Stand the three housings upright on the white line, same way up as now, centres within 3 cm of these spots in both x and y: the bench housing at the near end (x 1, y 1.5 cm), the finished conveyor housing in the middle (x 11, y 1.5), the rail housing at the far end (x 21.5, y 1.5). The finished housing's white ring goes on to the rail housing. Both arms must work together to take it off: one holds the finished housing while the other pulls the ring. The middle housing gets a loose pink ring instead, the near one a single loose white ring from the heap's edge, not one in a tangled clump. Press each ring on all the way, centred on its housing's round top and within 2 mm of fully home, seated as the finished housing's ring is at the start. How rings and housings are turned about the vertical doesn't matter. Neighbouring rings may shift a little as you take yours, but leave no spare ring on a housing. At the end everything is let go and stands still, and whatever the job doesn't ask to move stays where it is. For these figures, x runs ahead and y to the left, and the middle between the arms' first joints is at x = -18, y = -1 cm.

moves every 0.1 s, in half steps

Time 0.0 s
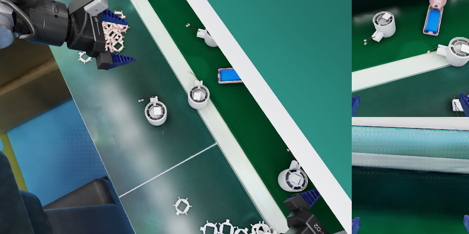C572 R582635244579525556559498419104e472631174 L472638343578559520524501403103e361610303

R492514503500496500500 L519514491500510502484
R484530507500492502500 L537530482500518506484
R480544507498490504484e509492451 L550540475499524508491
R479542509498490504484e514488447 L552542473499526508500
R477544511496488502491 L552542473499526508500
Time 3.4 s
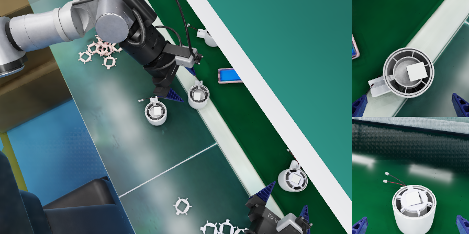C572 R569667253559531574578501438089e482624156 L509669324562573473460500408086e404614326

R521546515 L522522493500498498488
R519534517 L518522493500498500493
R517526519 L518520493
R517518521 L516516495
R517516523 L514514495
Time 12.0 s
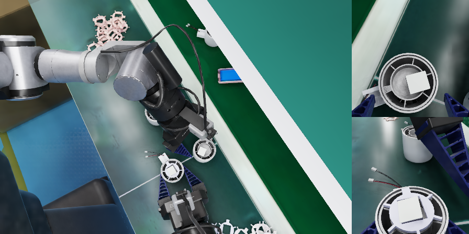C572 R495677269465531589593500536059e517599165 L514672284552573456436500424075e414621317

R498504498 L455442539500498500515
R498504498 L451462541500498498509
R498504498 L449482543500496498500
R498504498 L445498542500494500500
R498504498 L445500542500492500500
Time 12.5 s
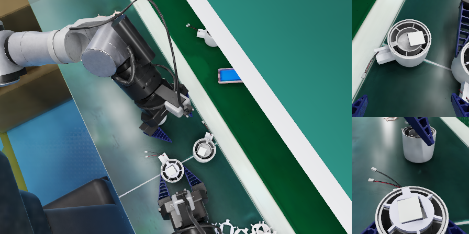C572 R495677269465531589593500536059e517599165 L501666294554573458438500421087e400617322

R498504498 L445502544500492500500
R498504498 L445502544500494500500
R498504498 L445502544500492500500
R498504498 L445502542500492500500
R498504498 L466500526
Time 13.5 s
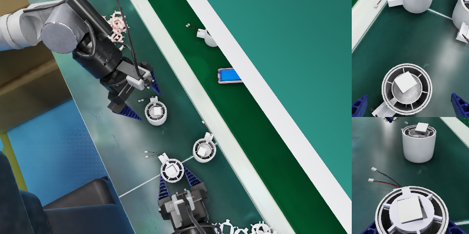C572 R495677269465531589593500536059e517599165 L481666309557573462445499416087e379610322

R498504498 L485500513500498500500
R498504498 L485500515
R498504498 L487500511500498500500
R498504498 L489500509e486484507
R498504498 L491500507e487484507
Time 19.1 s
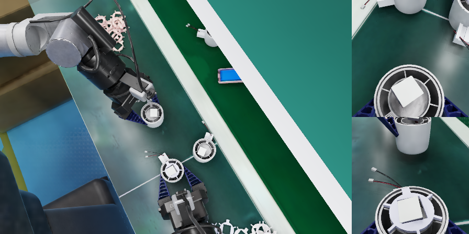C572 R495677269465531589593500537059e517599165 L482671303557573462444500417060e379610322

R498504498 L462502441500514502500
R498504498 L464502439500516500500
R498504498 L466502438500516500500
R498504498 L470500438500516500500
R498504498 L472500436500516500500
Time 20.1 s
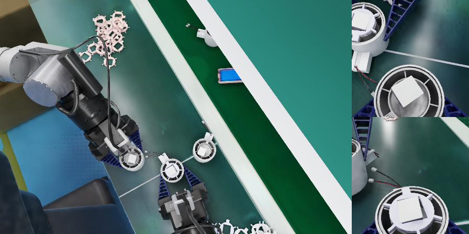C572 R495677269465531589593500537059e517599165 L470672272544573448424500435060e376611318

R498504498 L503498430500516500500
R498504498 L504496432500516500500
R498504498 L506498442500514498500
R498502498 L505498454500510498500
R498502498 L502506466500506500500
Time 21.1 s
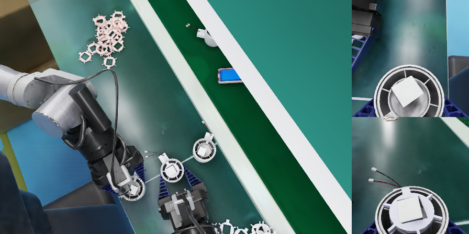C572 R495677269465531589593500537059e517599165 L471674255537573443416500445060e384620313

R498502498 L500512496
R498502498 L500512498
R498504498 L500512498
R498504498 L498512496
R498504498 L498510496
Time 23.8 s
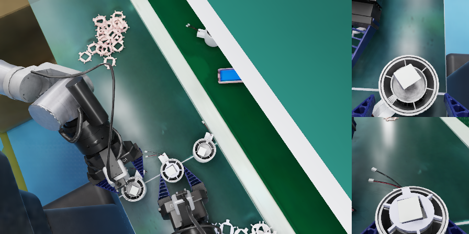C572 R495677269465531589593500536059e517599165 L469672259536573442416499446068e382617316

R498504498 L482438553500500500478
R498504498 L517458545502498498487
R498502498 L546480533
R498502498 L562490526500496498500
R498504498 L563496524
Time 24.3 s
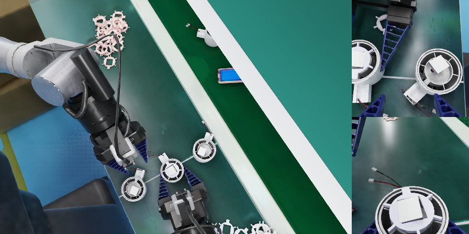C572 R495677269465531589593500536059e517599165 L476664268538573443417500445051e387613323

R498504498 L537498512
R498504498 L531498510
L533500510
L535498512498498500500
L522500507
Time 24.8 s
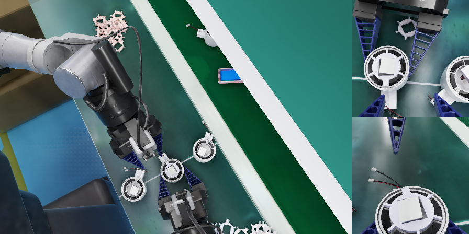C572 R495677269465531589593500536059e517599165 L484664271538573443417500444051e395615324

L520500505
L520498505
L516498505
L512500503
L512500503
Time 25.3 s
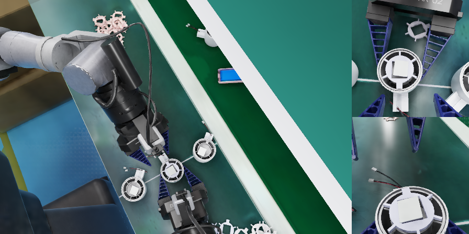C572 R495677269465531589593500537059e517599165 L489663273539573444417500444051e399615324

L510500501500498500500
L508500501
L508502501
R498504498 L508502501
R498504498 L504502500
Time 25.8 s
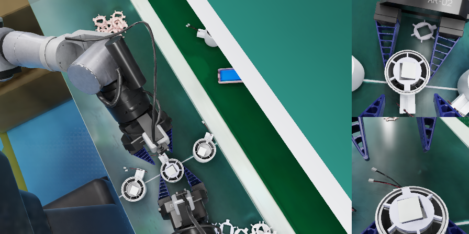C572 R495677269465531589593500537059e517599165 L491663274539573444418500443051e401616324

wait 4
R498504498
R498504498
hold
hold
R498504498
hold
R498504498
R498504498
R498504498 L513508485
R498504498 L522516473
R498504498 L522518473
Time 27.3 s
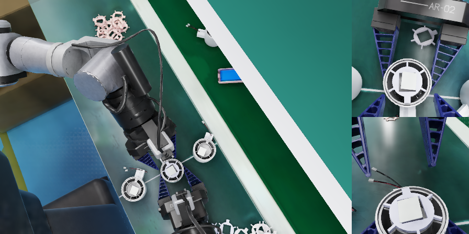C572 R495677269465531589593500537059e517599165 L493666270539573444418500443051e403617322

L515512485
R498504498 L511512489
L511514491500500500500
R498504498 L509516493
R498504498 L508512497
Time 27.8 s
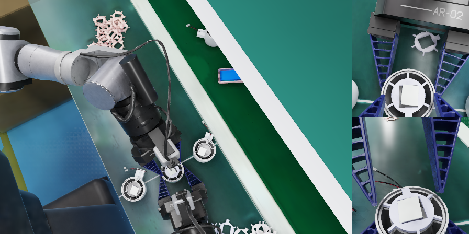C572 R495677269465531589593500537059e517599165 L496669267538573443418499443051e406619320

R498504498 L504510498
R498504498 L502510500
R498504498 L502512502
R498504498 L500512502
R498504498 L500512502
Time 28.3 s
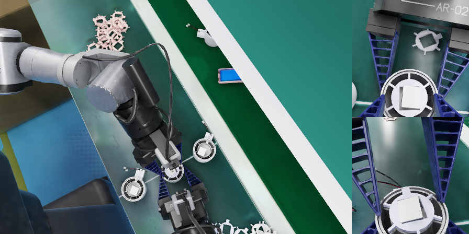C572 R495677269465531589593500537059e517599165 L496671267539573443417500443051e407620319

R498504498 L500508500
R498504498
hold
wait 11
L498500502500502500468
L498500502500502500468
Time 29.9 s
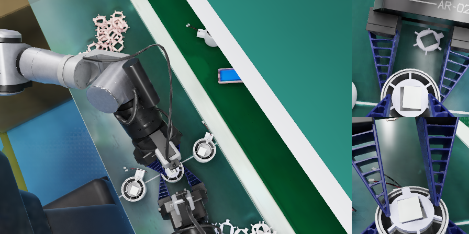C572 R495677269465531589593500536059e517599165 L496672267539573443417500444037e406620319

L498500500500500502480
L500500500500500500484
L500500500502500500484
L500500500502500500484
hold
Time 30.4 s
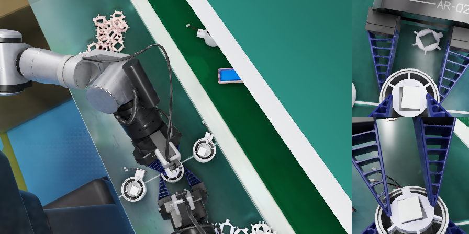C572 R495677269465531589593500537059e517599165 L496672267539573444418500443036e407620319

hold
L500492500
L500482500
L500462500
R502504498 L504448500
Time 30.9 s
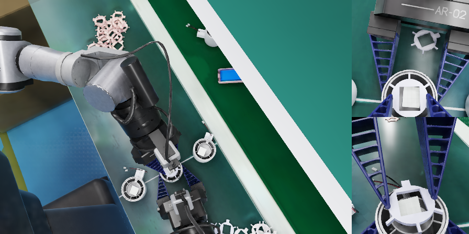C572 R494677269465531588593500537059e517599165 L495668267537574444418499443036e407619320

R504504496 L506462498
R504502496 L508480499
R504502496 L506490498
R504502498 L506490496
R504502498 L506490496
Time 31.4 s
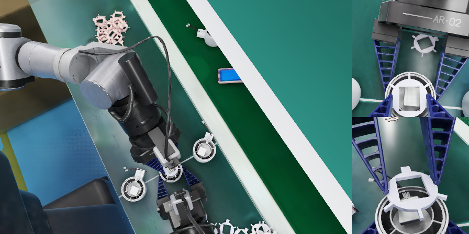C572 R494677269465531588593500537059e517599165 L495666267538574444417500444036e407619321

R504502498 L506490496
R504502498 L506494498
R504502498 L504496498
R504502498
R504502498
R504502498
R504502498
R504502498
R504502498 L519500515498496500490
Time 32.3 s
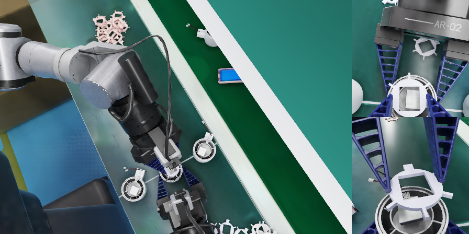C572 R494677269465531588593500537059e517599165 L497664267539573444418500443036e408619321

R504502498 L538500531500492500490
R504502498 L551502543502488500490
R504502498 L551504541500488500490
R504502498 L530504526500492500490
R504502498 L525502522500494500490
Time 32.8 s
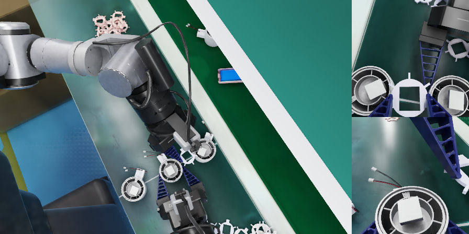C572 R494677269465531588593500537059e517599165 L507665275543573447423500437036e414618322

R504502498 L528502524500492500490
R504502498 L532502528500492500490
R504502498 L519502517
R504502498 L515502513502496500490
R504502498 L515502513
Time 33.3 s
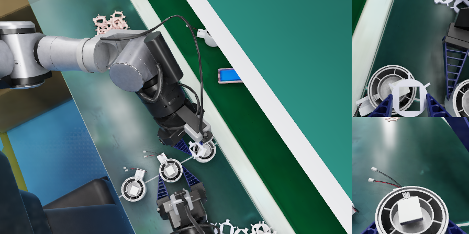C572 R494677269465531588593500537059e517599165 L513665280546573449426500433036e417617322

R504502498 L515502513500496500490
R504502498 L511502511
R504502498 L507502509
R504502498 L507500509500498500490
R504502498 L508500507
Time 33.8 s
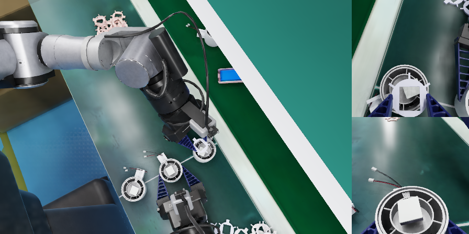C572 R494677269465531588593500537059e517599165 L515665282547573450427500431036e419617322

R504502498 L508502507
R504502498 L508502507502498500490
R504502498 L506502504
R504502498
R504502498
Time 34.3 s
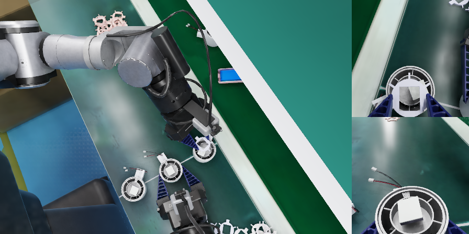C572 R494677269465531588593500537059e517599165 L517665283547573451428500431036e420617321

R504502498
R504502498
R504502498
R504502498
R504502498
R504502498
R504502498
R504502498
R504502498
R504502498
R504502498 L507508492
R504502498 L515516483
R504502498 L509522487
R504502498 L502524496
R504502498 L498516502
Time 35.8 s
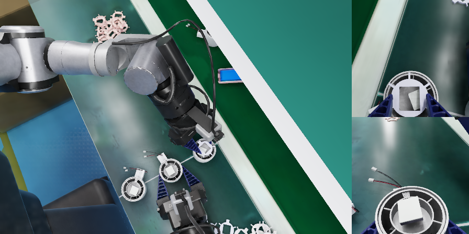C572 R494677269465531588593500537059e517599165 L519669281548573451428501431036e421618319

R504502498 L498514500
R504502498 L500514500
R504502498 L498512500
R504502498 L498510500
R504502498 L498512500
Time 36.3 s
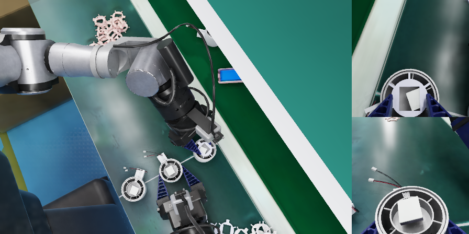C572 R494677269465531588593500537059e517599165 L519672281548573451428501431036e421619319

R504502498 L498508500
R504502498 L496506500
R504502498 L496506500
R504502498 L496498500
R504502498 L496490500
R504502498 L496490500
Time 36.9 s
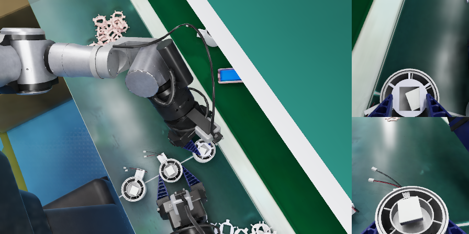C572 R494677269465531588593500537059e517599165 L518671280547573451428500431036e421619319

R504502498 L500492502
R504502498 L502496502
R504502498 L502496502
R504502498 L502496502
R504502498
R504502498
R504502498
R504502498
R504502498
R504502498
R504502498
R504502498
R504502498 L500506500
R504502498 L500512500
R504502498500500500514 L500512500500500500515
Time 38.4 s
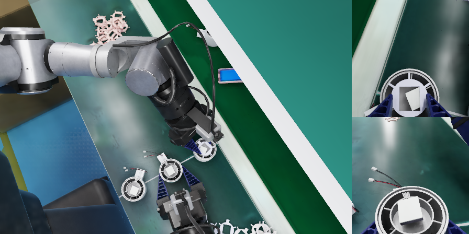C572 R494678269465531588593500537061e517599165 L519671281548573451428501430037e421619319

R504502498500500500514 L498508498500500502515
R502498502500500500511 L496506498500500502512
R493490508 L496504498
R495490508 L498504498
R498492506 L498504498
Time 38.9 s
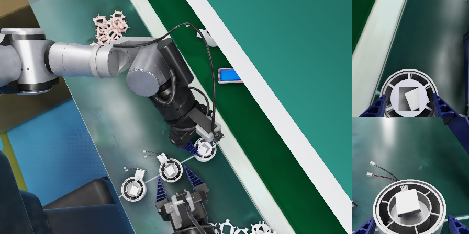C572 R495678268465532588593500536072e517599165 L519672281547573451428500430049e421619319

R498494504 L498504498
R503488490498500498500 L489478507
R509482479492500497500 L483452517
R514478471490500495500 L472450530500494498500
R512476471490498495500 L459466537500488498500
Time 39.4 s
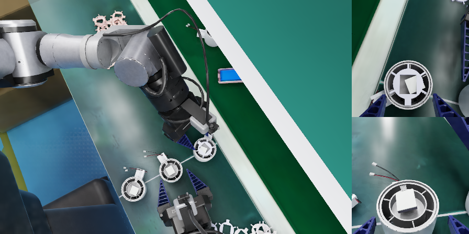C572 R497674264466537587593500536072e520593161 L514665285548574453430500428049e416617322

R510478469488498495500 L445488538500480500500
R512476469488500495500 L445496538500476498500
R510484465486502495500 L443502538500476498500
R511492461484502495500 L445500540500476500500
R509500458484502495478 L445500540500476500500
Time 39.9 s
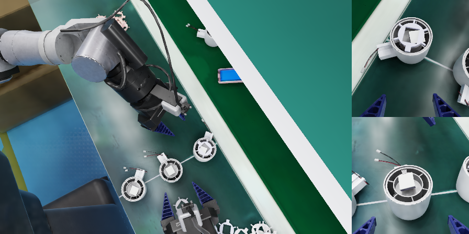C572 R500671256469548582594501535068e522581156 L500664295557574464447500415049e396616322

R509504458484502493478 L445500540500474498500
R507510458482504493487 L443502538500474500500
R507514460480504493500 L443502538500474500500
R507514460480504495500 L443500538500474498500
R509514460482504495500 L441502538500474500500
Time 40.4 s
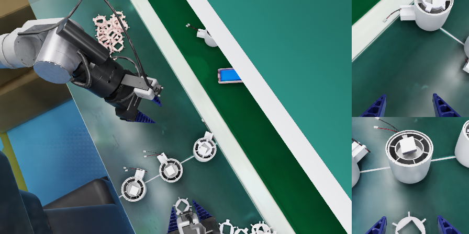C572 R502674246475563574595500532052e523574154 L485665305564573478468500405049e377613316

R509514460482504495500 L439502536500474500500
R506514462482504495500 L441502536500472500500
R506512466484504495500 L440504534500470500500
R504510468486504495500 L440504534500472500500
R503506480492502497500 L438504532500472500500
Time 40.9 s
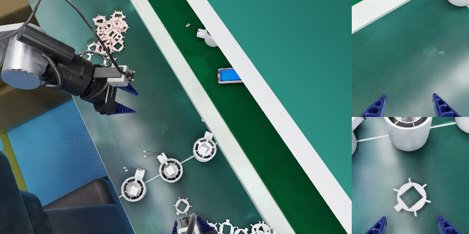C572 R504677237480573566596500529052e523569153 L470666313568573494492500400049e361608304

R500502494 L438504534502470500500e449482426
L438504530500468500500e455482421
L438504530500468500500
L436504530500468500500
L436504528500468500500
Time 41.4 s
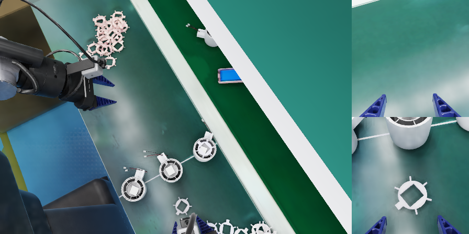C572 R504677237480573565596500529052e523569153 L455668321567573513520500402049e351603285

L434506528500468500500
L434506528500468500500
L434506528502468500500
L436506528502468500500
L434506528500468500500
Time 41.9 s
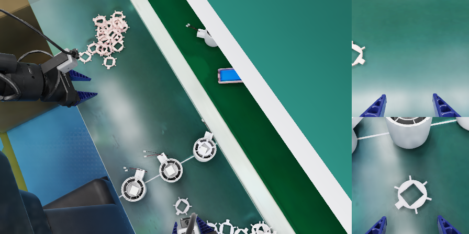C572 R504677237480573565596500529052e523569153 L439669327561573532547500411049e347598268

L436506528500470500500
L457504517500480502500
L465504516500484502500
L465502516502482500500e495482488
L461504517502482500500e493480489
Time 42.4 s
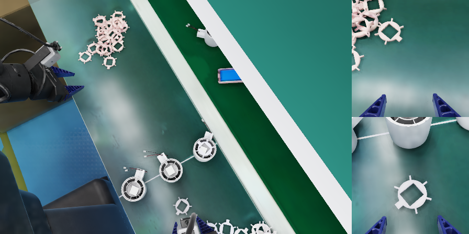C572 R504677237480573565596500529052e523569153 L428670332554573543562500422049e348594259

L474506506498488500500
L477504509498490500500
L479500509500492500500
L481500509502492500500
L486500507500492500500
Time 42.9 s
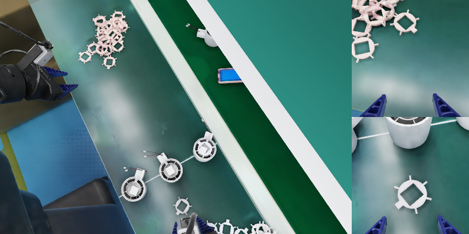C572 R504677237480573565596500529052e523569153 L423671333550573546568499427049e348593257

L487502507500494500500e489486511
L488500505500494502500e487484517
L490502501
L494500502500496500500
L494500504
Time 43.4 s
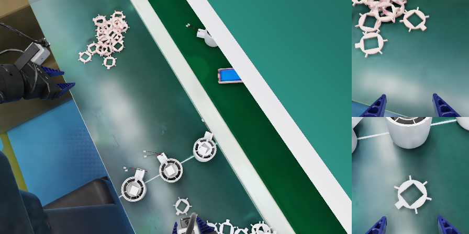C572 R504677237480573565596500529052e523569154 L421671334548573548571500430049e346591259

L496500502
hold
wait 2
R495510514500492500500 L502508524500508500500
R492520528500484500500 L507518547500518500500
R492522532500482498500 L510522563502522500500
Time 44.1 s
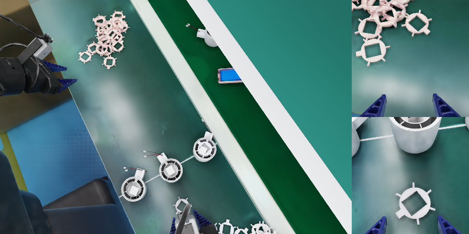C572 R503679241476573564594501535052e525570159 L421674340552573544566499425049e344590270

R496524526500484498500 L510524563502522500500
R495522522500488500500 L510524565502524500500
R497520516500490500500 L510524561502522502500
R497512508500492500500 L504516536500514502500
R500510502 L504514528500512500500
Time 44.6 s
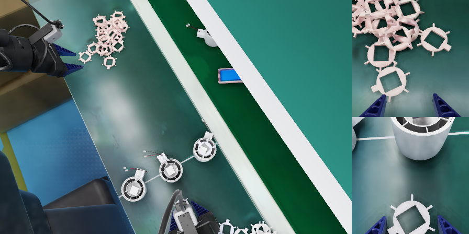C572 R502684245471573562590499543052e527573167 L424678353559573535552499415049e344584297

R498510500 L504516530500512502500
R496510500 L504516534500512502500
R496508500 L504512524500510500500
R498504500 L501514516500508502500
R498504498 L501516510
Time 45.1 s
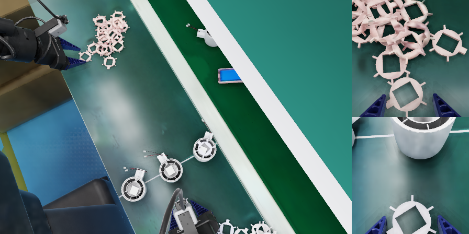C572 R502685245471573562590500543052e527574167 L425682359561573530545500411049e349577313

R500504498 L501514508
R500504498 L502510504500502500500
R500504498 L502508502
R500504496 L500508502
R500504496 L500510500
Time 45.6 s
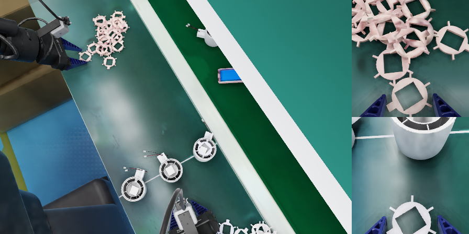C572 R502685245470573562590500543052e527574168 L425684360561573530544500410049e351578316

R500504496 L502510500
R500504496 L502510500
R500504496 L500506500
R500504496 L498504500
R500504496 L496504498
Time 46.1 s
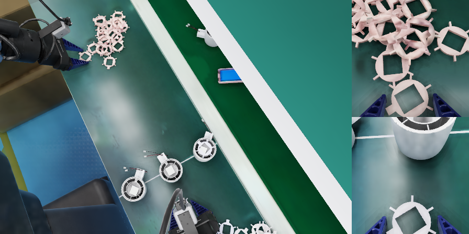C572 R502685245470573562590500543052e527574168 L426685361562573530544500410049e351579316

R500504496 L496504498
R500504496 L496504498
R500504496 L496504498
R500504496 L496504498
R500504496 L496504498
R500504496 L496504498
R500504496 L496504498
R500504496 L496504498
R500504496 L496504498
R500504496 L496504498
R500504496498500500468 L498504498500500500470
R500504496498500500468 L498504498500500500470
R502504496500500498480 L496504498500500502481
R502502496500500500485 L496504498500500502485
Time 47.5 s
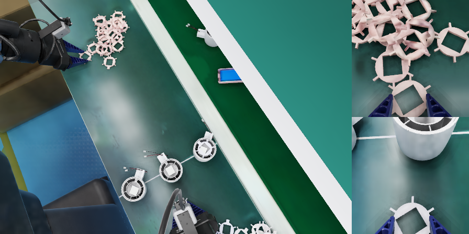C572 R501685245470573562590500544035e527575168 L426685361562572530544500410035e351579316

R502502496498500500485 L496504498500500502485
R502504496498500500485 L496504498500500502485
R502504496 L494504498
R502502498 L494504498e502494506
R502476498 L494478498
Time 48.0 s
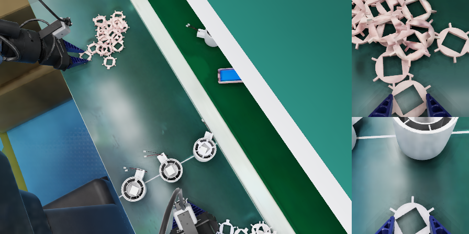C572 R502685245470573561590500544035e527573167 L425685360561573530544500410035e351579315

R502452496 L494452498
R498434504 L506432502
R494434506 L510432503
R494458504 L508458503
R494482504 L508482503
